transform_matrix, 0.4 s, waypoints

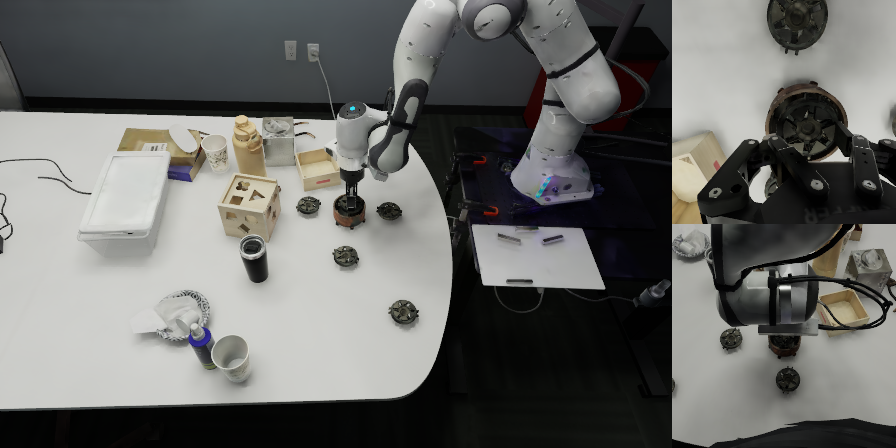R 527 7 79, -2 -1 -100, 0 100 -1, 59. Camera 533 977 1140, 3 -64 -77, -100 -4 0
matrix: -1.000 0.000 -0.016 0.527 0.000 1.000 -0.007 0.007 0.016 -0.007 -1.000 0.079; gripper: 0.059

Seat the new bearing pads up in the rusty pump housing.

matrix: -1.000 0.000 -0.001 0.532 0.000 1.000 -0.005 0.006 0.001 -0.005 -1.000 0.065; gripper: 0.018
